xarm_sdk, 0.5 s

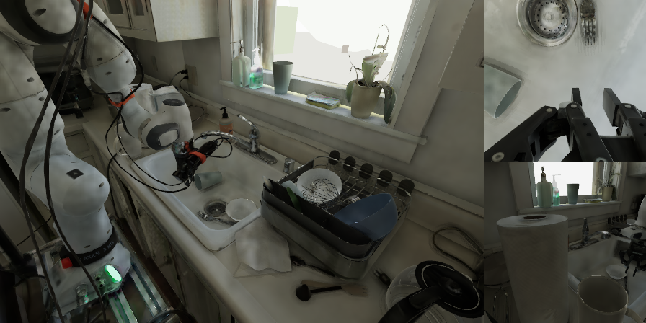R 373 114 -7, 7 9 -99, -94 -34 -10, 25. Camera 4 -594 577, 58 61 -54, 73 -69 -1
arm.set_servo_cartesian([373.0, 113.9, -7.1, -174.2, 3.3, -70.0])
arm.set_gripper_position(254)

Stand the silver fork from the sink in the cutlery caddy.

arm.set_servo_cartesian([393.8, 62.5, -60.8, -177.2, 0.7, -65.3])
arm.set_gripper_position(258)
